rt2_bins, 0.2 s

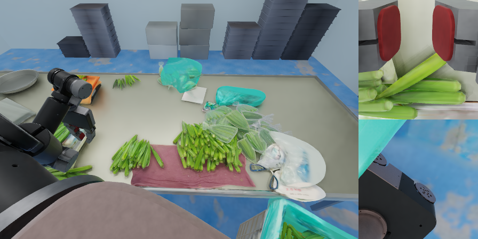R 143 -562 67, 0 0 -100, -79 -61 0, 106. L 223 725 170, -7 24 -97, 28 -92 -25, 29. Base. Head 30 48. Camera 66 41 862, 57 34 -74, 51 -86 -1

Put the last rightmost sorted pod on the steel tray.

0 128 128 128 128 128 128 0 146 89 122 122 125 147 148 128 128 128 128 128
